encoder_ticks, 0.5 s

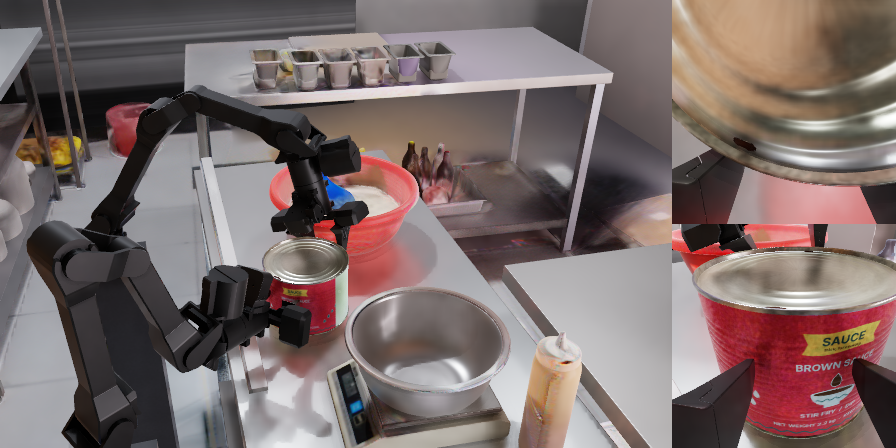R joints 30 89 16 57 -16 -4, 298 -74 105, 66 70 -25, 73 -69 -1, 55. L joints -29 122 107 -57 7 101, 415 48 109, 20 -25 -95, -73 61 -32, 56. Camera 142 -1009 802, 23 84 -50, 96 -26 0
2388,3060,2233,2699,1865,2001,55,1720,3439,3267,1394,2132,3194,56

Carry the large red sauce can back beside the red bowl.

2406,3053,2241,2708,1869,2006,54,1712,3405,3224,1404,2147,3188,55
